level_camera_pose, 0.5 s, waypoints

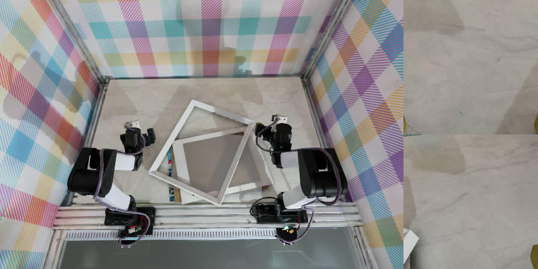R 301 875 541, 4 45 89, 99 7 -8, 93. L -318 898 527, -19 50 84, 97 0 22, 93. Camera 951, -2 87 50, 100 2 0
R575719385504545589599507492093 L420724382481550584597500522093

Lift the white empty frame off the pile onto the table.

L430715382489569572599506509083
